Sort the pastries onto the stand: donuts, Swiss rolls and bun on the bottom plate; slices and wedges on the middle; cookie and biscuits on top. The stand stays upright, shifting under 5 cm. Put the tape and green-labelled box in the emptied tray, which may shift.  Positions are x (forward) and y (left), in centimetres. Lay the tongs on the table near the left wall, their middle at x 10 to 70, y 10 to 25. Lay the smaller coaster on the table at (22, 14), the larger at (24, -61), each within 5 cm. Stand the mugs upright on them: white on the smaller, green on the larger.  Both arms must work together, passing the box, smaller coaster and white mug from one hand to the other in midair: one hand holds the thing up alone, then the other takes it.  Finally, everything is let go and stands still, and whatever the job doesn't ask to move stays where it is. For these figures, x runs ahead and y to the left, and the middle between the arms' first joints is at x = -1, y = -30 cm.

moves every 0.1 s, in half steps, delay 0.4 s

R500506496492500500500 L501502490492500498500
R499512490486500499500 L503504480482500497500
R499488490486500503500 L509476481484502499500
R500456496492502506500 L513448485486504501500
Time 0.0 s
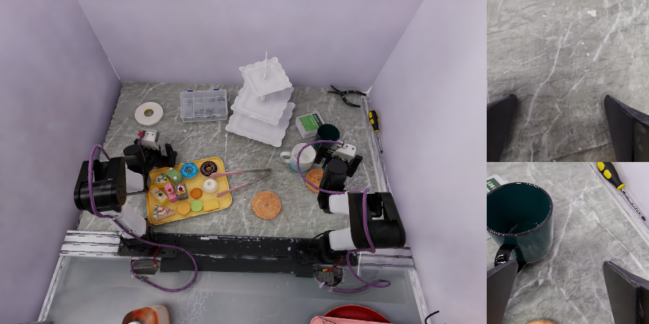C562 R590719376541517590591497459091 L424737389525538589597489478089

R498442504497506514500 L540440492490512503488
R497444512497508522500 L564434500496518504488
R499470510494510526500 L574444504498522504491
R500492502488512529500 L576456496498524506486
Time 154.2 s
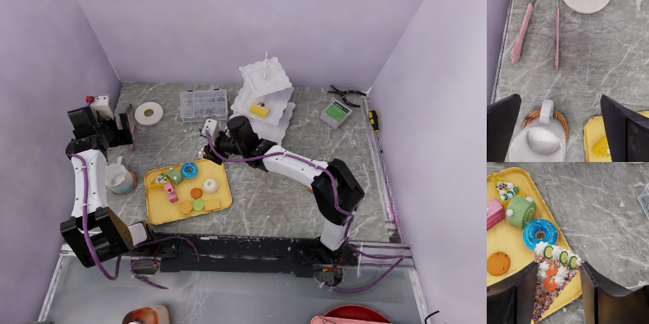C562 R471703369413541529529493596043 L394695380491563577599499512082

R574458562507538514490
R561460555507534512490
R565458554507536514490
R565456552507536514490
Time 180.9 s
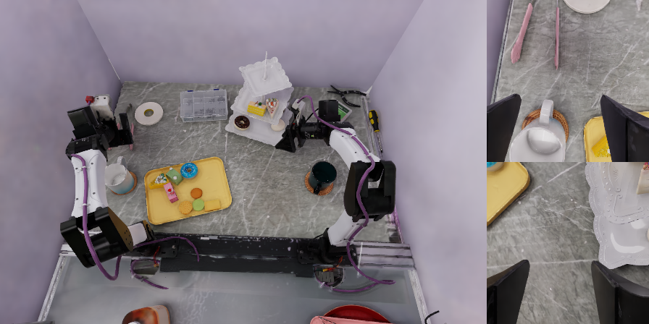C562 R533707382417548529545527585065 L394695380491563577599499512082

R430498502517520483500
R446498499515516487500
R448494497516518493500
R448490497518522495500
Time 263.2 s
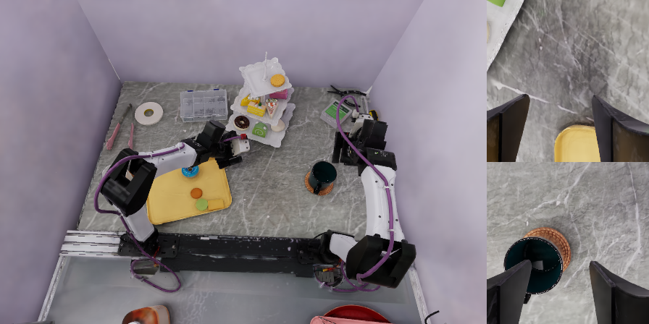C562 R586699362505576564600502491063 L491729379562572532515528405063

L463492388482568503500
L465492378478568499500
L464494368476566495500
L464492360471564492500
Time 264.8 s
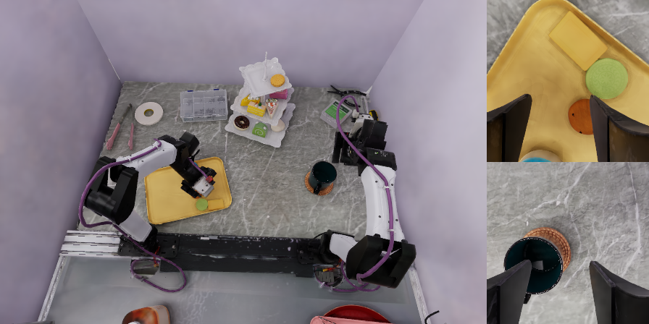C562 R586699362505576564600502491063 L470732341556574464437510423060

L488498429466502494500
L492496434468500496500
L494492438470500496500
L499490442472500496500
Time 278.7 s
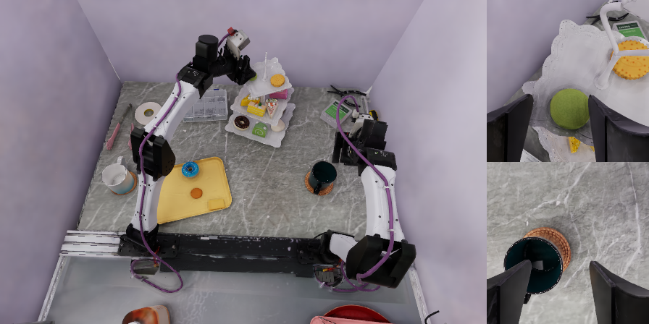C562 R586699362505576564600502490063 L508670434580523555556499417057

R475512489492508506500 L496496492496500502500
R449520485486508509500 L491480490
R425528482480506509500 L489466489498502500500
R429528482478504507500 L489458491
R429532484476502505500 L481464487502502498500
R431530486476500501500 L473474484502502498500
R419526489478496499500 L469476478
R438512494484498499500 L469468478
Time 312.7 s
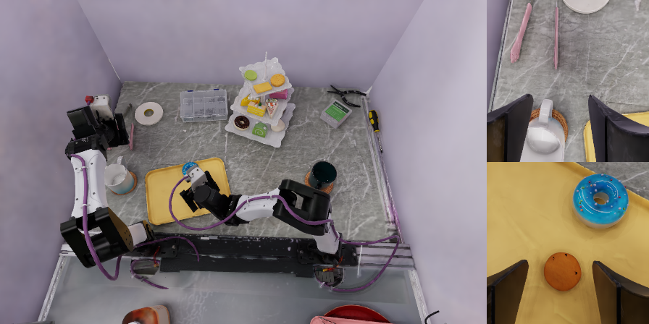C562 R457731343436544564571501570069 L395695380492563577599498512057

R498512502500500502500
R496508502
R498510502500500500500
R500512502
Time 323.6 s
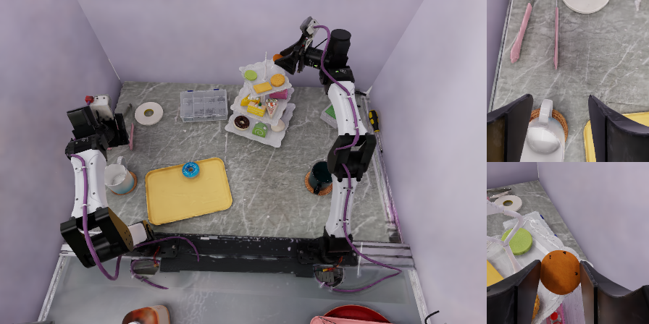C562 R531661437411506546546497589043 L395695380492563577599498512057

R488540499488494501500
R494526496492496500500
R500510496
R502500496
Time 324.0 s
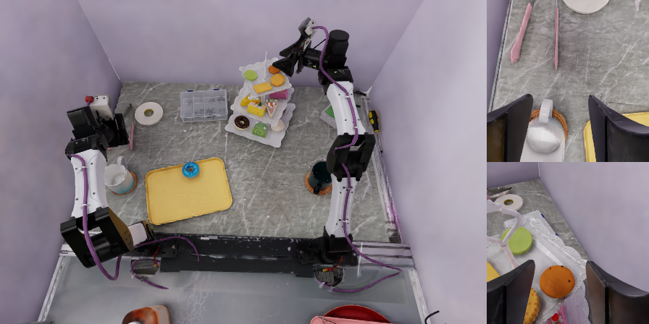C562 R529664437411508545545499589056 L395695380492563577599498512057

R500496496
R502496498
R502496498
R502496500
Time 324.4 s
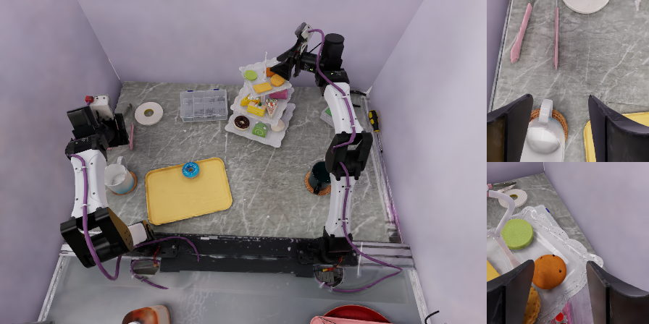C562 R528668437410509543544503590057 L395695380492563577599498512057

R502494500
R502490500
R502490500
R502490500
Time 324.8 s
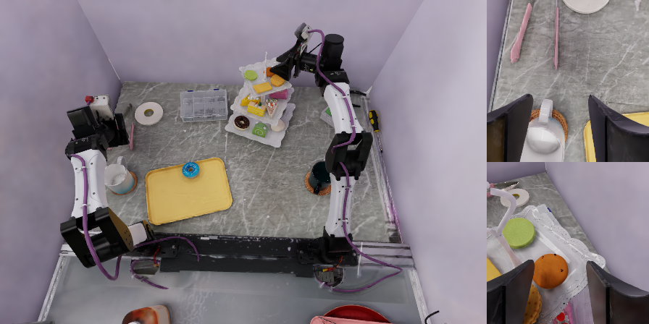C562 R528669437410509543543503590057 L395695380492563577599498512057

R502490500
R502490500
R502490500
R502492500
R502490500
R502488498
R504486496500500500500
R511472489500498500500
R519460483502498500500
R532450472506498500500
R546450461508502498500
R543452441506506496500
R532456422504510494500
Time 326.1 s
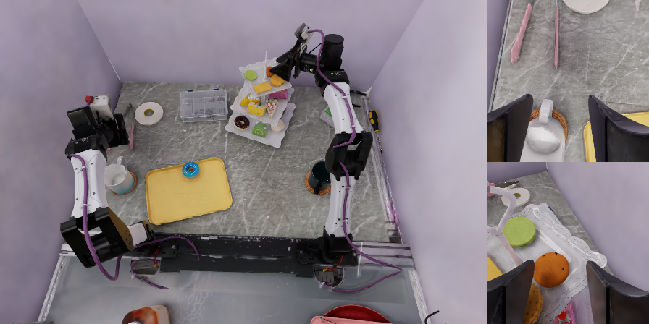C562 R528667436410510542542504590057 L395695380492563577599498512057

R501464410502510492507
R481478411501510490507
R469490422501510490505
R459508422497510490505
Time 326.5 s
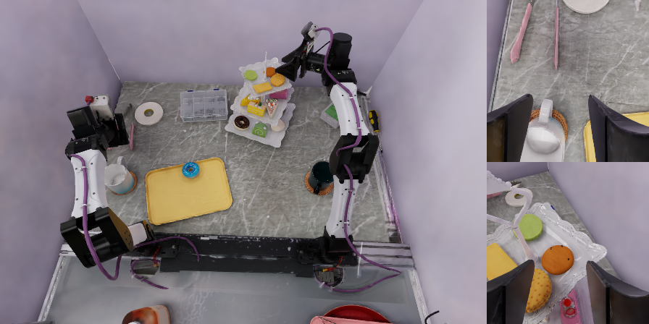C562 R534664430411511544544505589057 L395695380492563577599498512057

R462518424496512492505
R466520426496514492500
R466514428498516496505
R464508430500516498505
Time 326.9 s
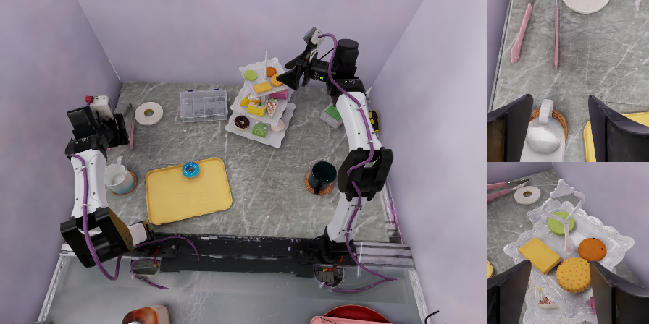C562 R530659415412514546547505588065 L395695380492563577599498512057

R464508432500516500500
R460514438498518502505
R457522442498520504505
R461526454496520504500
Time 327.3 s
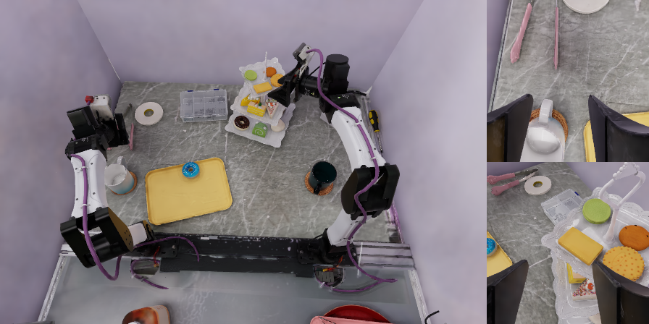C562 R524663401415519549551508586072 L395695380492563577599498512057

R452536473496522504505
R448540493498524502505
R454538505498522500500
R449544513498520498505
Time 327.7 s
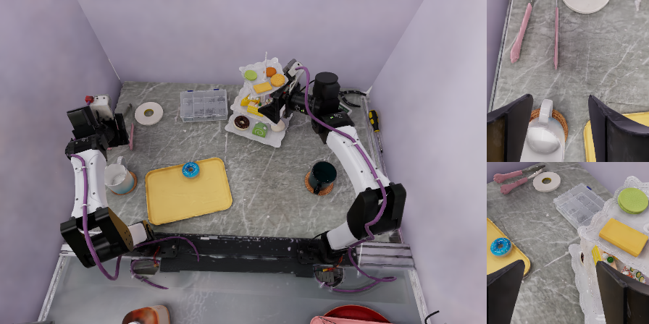C562 R516667388417521552554511583077 L395695380492563577599498512057

R447544525500522498505
R436558532498522496500
R452560529496518496500
R453564525496518496500
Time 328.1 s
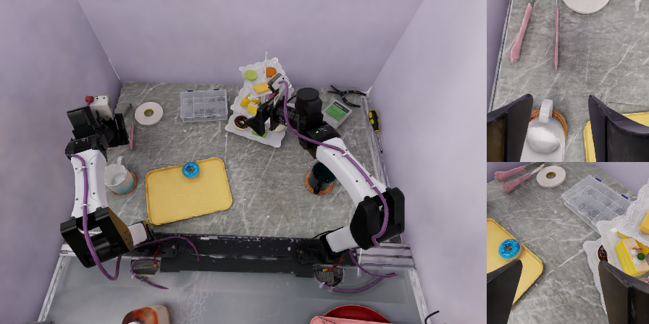C562 R508672385420523556559513580083 L395695380492563577599498512057

R451558523498520496500
R435560518500520496500
R447554513500514496500
R451556513500516496505
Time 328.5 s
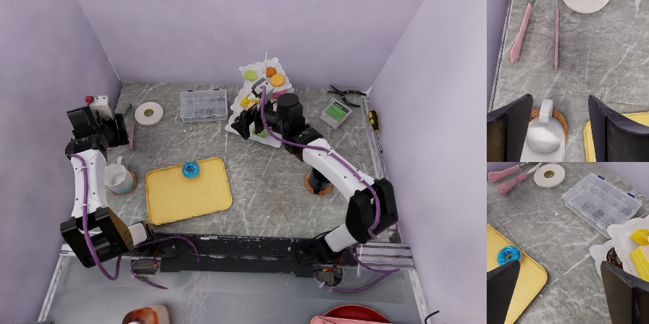C562 R499679386424526559563513576086 L395695380492563577599498512057

R453548513502520498505
R440554509504522498500
R448548505502518498500
R452550507502522498500
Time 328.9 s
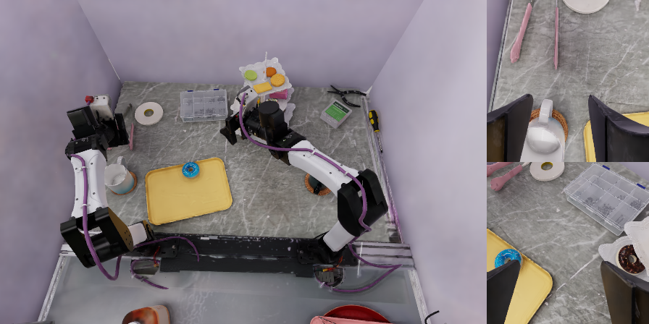C562 R489687385427530561567512574087 L395695380492563577599498512057

R455546513504530500500
R445548511506534500500
R434558504506536500500
R434552504508540502500
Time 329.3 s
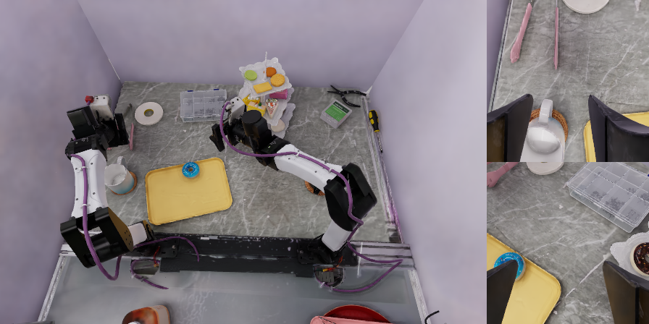C562 R481695384431533565571511570090 L395695380492563577599498512057

R438538510512546503500
R442530505516546507500
R446530497517546509500
R449536491517546509500
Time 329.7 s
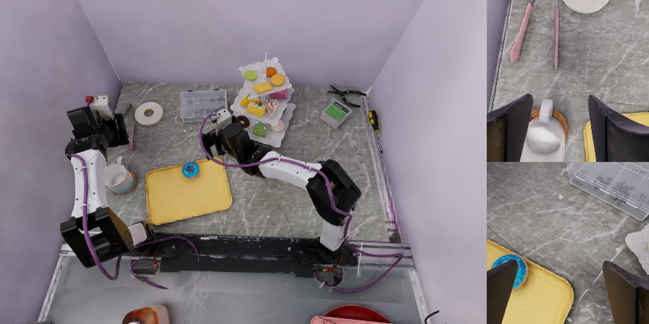C562 R471707380441537571578507562090 L395695380492563577599498512057

R466522498515538509500
R470518494514534507500
R477514489512528507500
R473514488512526507500
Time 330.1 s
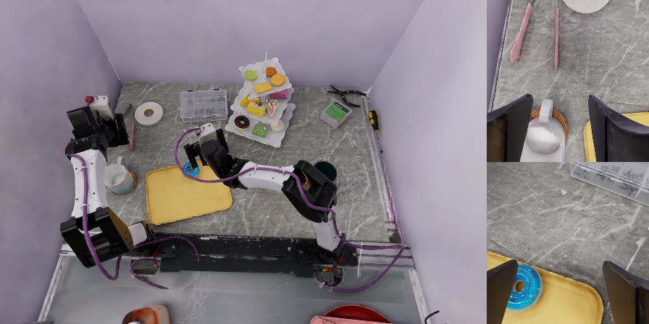C562 R461715377453534581587503549090 L395695380492563577599498512057

R471520482510520505500
R477522485508518506500
R488512495508514506500
R490506499506512506500
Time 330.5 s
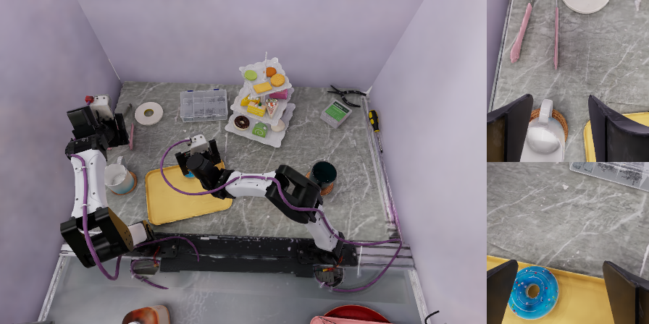C562 R456720373461531587592502540090 L395695380492563577599498512057

R490502499506510506500
R486506495506510504500
R485512491506508504500
R485514489504506502500
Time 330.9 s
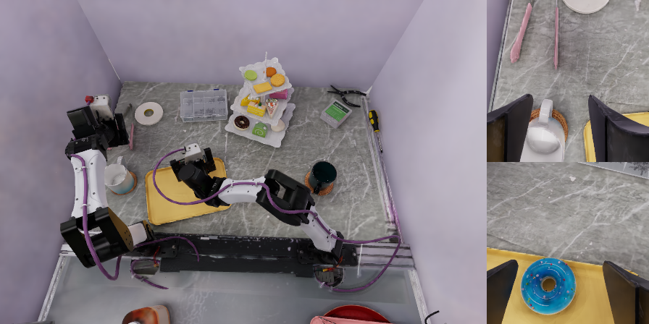C562 R454723370464529589593501537090 L395695380492563577599498512057

R487514491504506502500
R490510495504506502500
R492508498504508502500
R492504500504508504500
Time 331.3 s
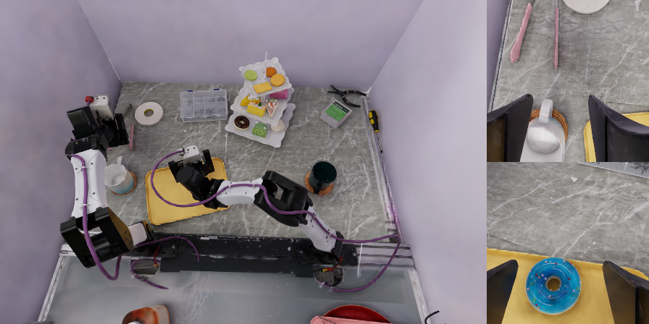C562 R452724368465528589593501537090 L394695380492563577599498512057

R494502502504508504500
R496502502504506504500
R496504502504506502500
R496504502504506502500
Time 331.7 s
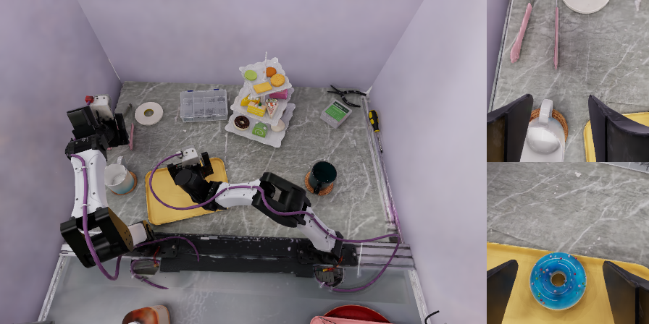C562 R451725368465528589593500537090 L394695380492563577599498512057

R496504500504506502500
hold
hold
R500496502
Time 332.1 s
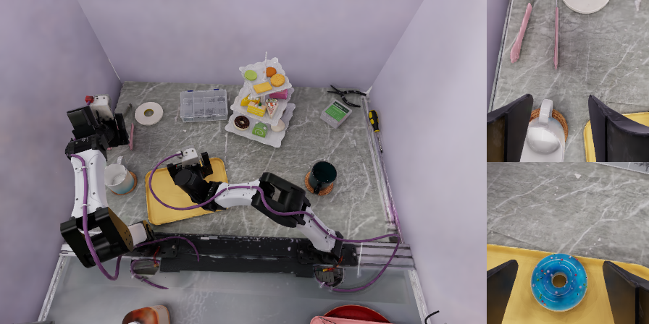C562 R451726368466528590594501535090 L394695380492563577599498512057

R500496502
hold
hold
hold
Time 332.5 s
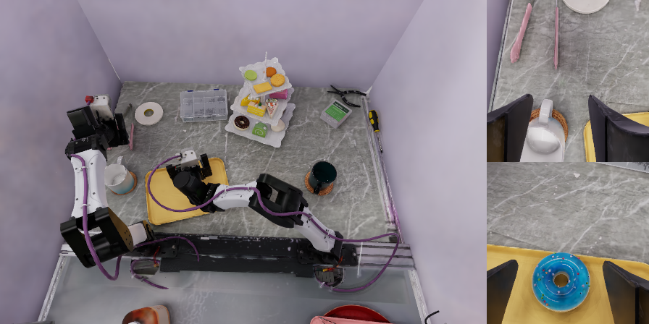C562 R450726368467526591594501534090 L394695380492563577599498512057

R500504502
R498506502500500502500
R500518500
R500530500
R502540498
R506544498
R508540496
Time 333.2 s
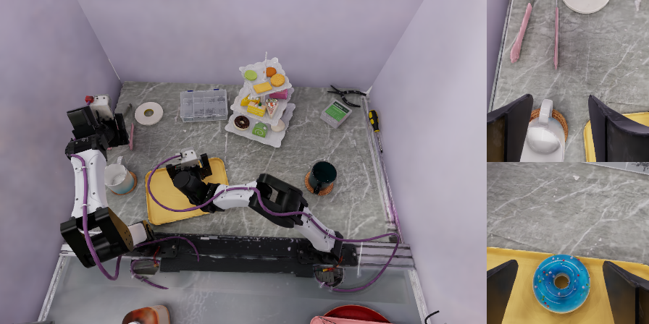C562 R450726368467525591594502533090 L394695380492563577599498512057

R510532495
R512532495
R514536493498498494500
R516542493498498492500
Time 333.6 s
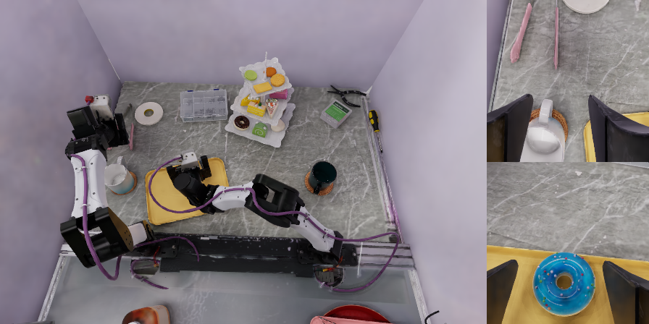C562 R449730368467524591594503533090 L394695380492563577599498512057

R518544493495498490500
R518546493495498490500
R518542493495498490500
R518538493495498490500
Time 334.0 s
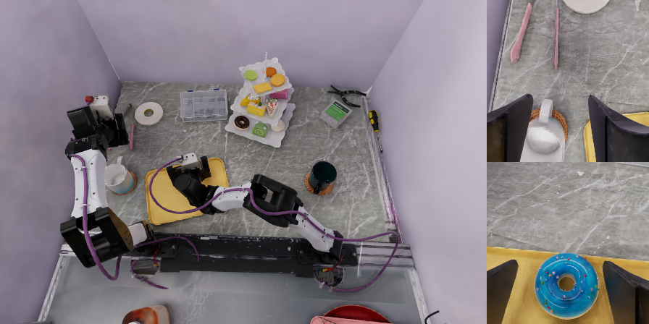C562 R449730368467523591594504533090 L394695380492563577599498512057

R518534493496498492500
R518532493496498492500
R516532493496498492500
R516532493498498492500
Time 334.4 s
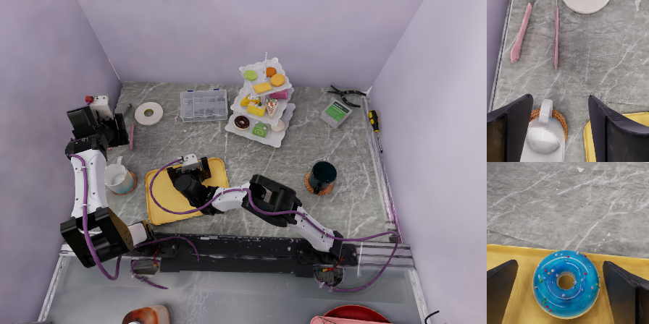C562 R449732368467524591594504533090 L394695380492563577599498512057

R514526493498498492500
R508518496
R502508498
hold
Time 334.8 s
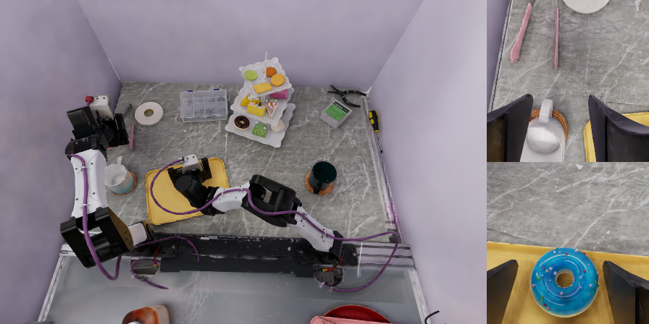C562 R450734368467525591594503533090 L394695380492563577599498512057

hold
hold
R500500500500500500463
R500500500500500500463
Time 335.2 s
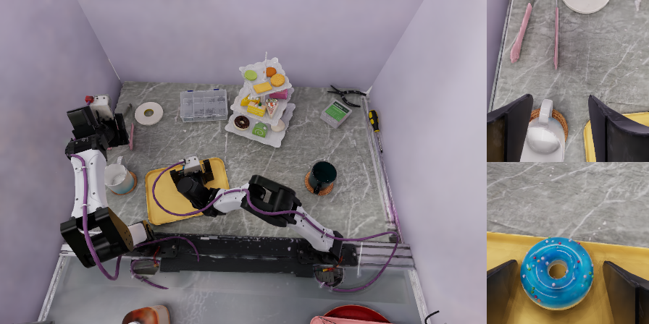C562 R451736367467526591594501533090 L394695380492563577599498512057

R500500500500500500474
R500500500500500500494
R500500500500500500494
R500500500500500500494
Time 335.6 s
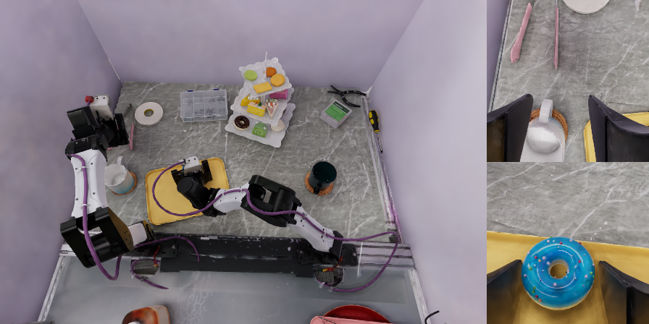C562 R451736367467526591594502534060 L394695380492563577599498512057

R502494500500500496504
R504488500498500494500
R504466500
R504442500
R502428500500500498500
R498416502502500504500
R492420504502500508500
R490426505505500510500
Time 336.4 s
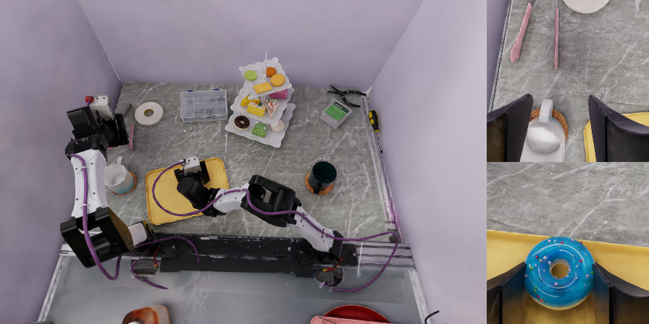C562 R451736367467527590594500534060 L394695380492563577599498512057

R490434505505500510500
R490434505505500510500
R490434505505500510500
R490434505505500510500
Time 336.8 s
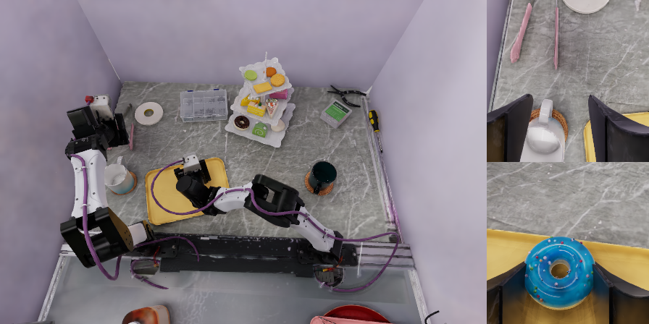C562 R452734367468529590594498534060 L394695380492563577599498512057

R490438505505500510500
R490452505502500508500
R492476504
R496498502
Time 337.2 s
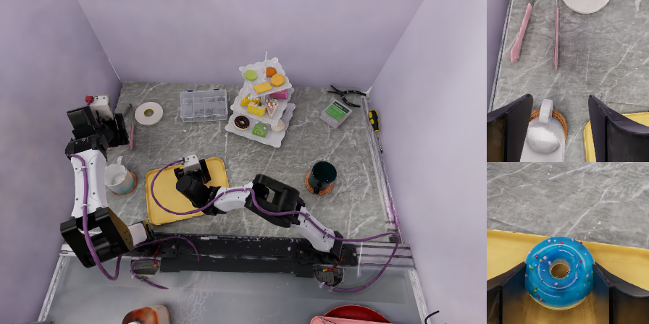C562 R452732367468529590594498534060 L394695380491563577599498512057

R502512502
R502514500
R502512502
R500510502
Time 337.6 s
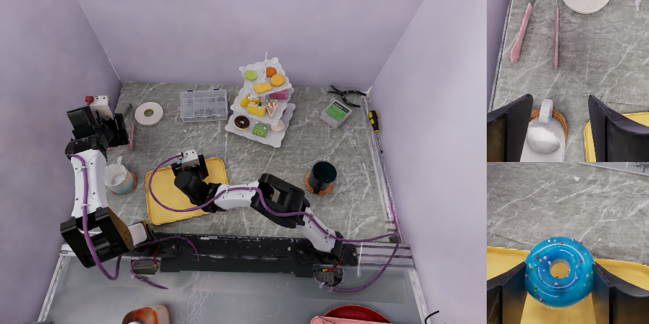C562 R451724367466526591594502534060 L394695380491563577599498512057

R500508502
R500508500
R500508500
R500508500
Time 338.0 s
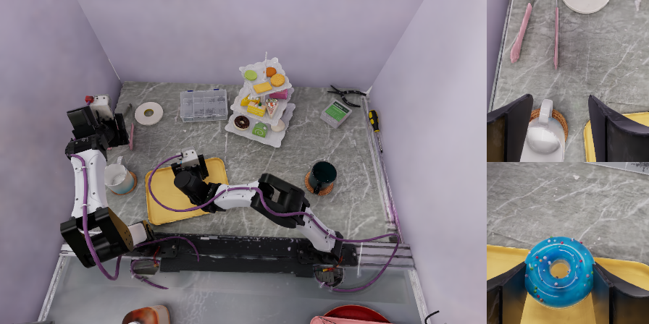C562 R451725367467526590594501534060 L394695380491563577599498512057

R500508500
R506506502498496502500
R512502503496490506500
R539500516494486506500
R568496530494486506500
R564480532496490508500
R560458539503490512500
R556452533505488512500
R570466530504486508500
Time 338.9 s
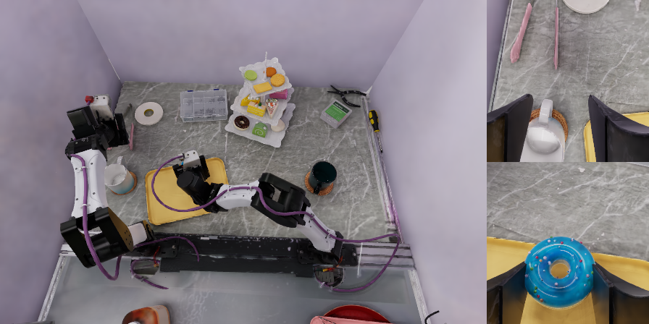C562 R455730367462531587592502539060 L394695380491563577599498512057

R551472521504488506500
R558472527506490506500
R560470525508488506500
R576474524508488506500
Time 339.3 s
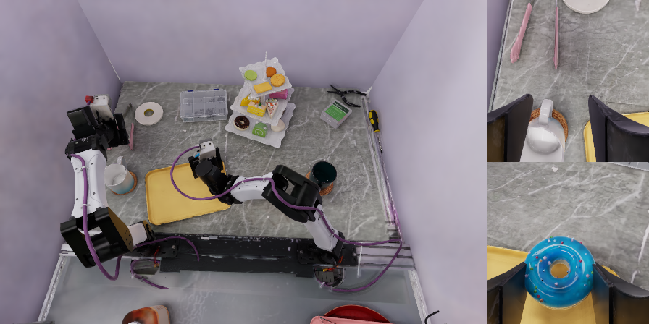C562 R465727374459532586591505542060 L394695380491563577599498512057

R559470521508490506500
R561466522510492507500
R563468514510492505500
R579474511508492504500
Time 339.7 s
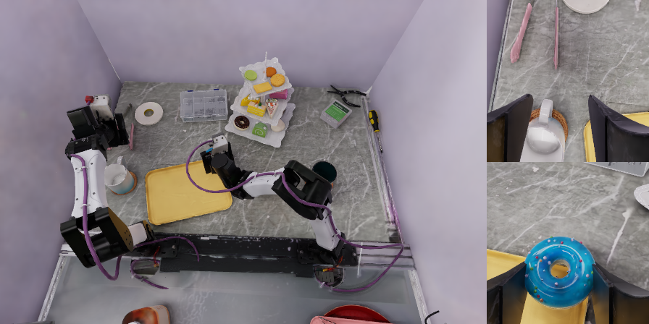C562 R476727379457532584589505544060 L394695380491563577599498512057

R565474510508494504500
R569472514510496505500
R571474510510498503500
R585482507508498502500
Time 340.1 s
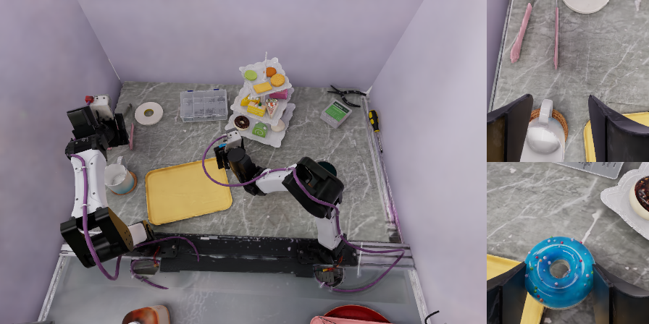C562 R486726383455531584589505546060 L394695380491563577599498512057

R568480506508500502500
R568474506510500503500
R568476502510498503500
R584480497508500502500
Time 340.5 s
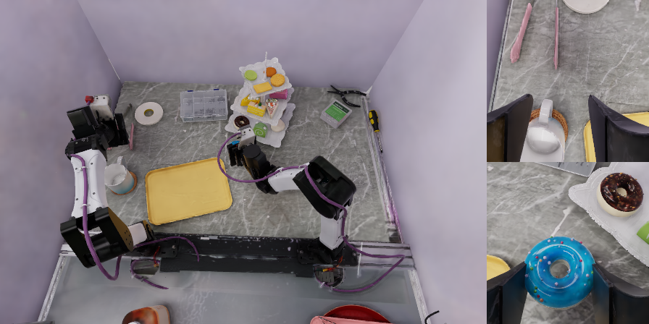C562 R498726386457531585590504544060 L394695380491563577599498512057

R566480500508500504500
R566478496510500503500
R566482490510498501500
R581488483508500500500
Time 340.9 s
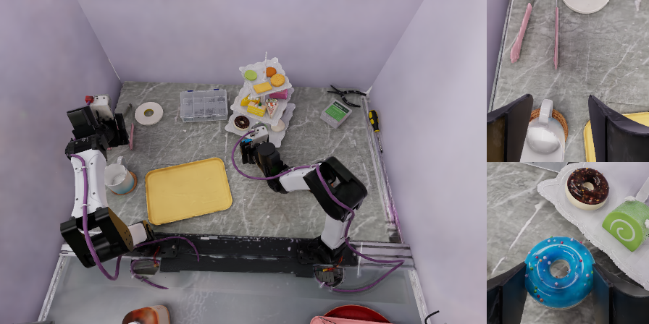C562 R510725387459530586591503542060 L394695380491563577599498512057

R566484490508500502500
R566484492510502501500
R565488488510502501500
R563496484508504500500
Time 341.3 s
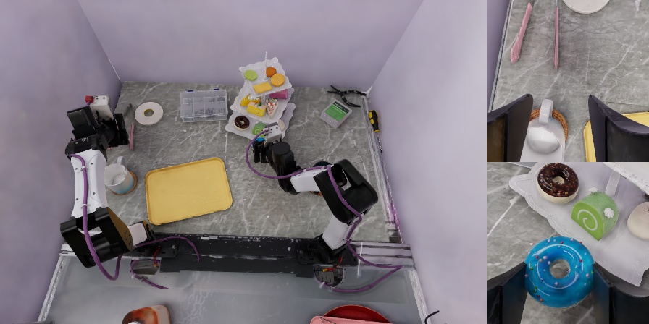C562 R522724388462530587592503539060 L394695380491563577599498512057

R556496501506506500500
R537492516508504500500
R512494533508500500500
R497498550506500500500
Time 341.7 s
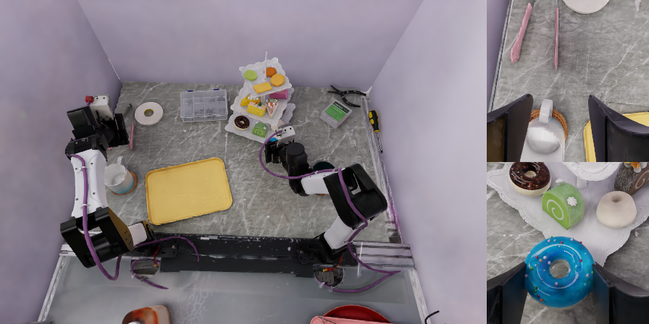C562 R533724387466529589594503535060 L394695380491563577599498512057

R480500563508498502500
R478498561508496502500
R484496543508498502500
R488498533508498502500
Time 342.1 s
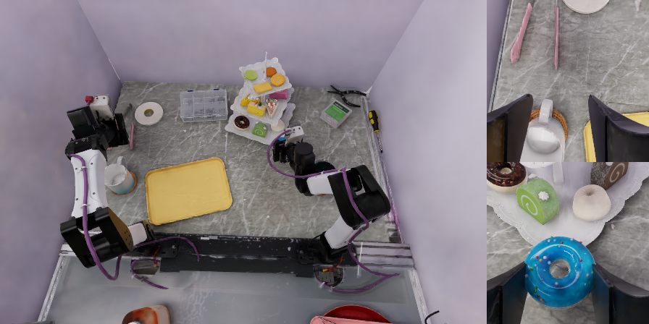C562 R537725391469529590595502532060 L394695380491563577599498512057

R490500531508498502500
R492502529508498502500
R493506522508498502500
R495504516508498502500
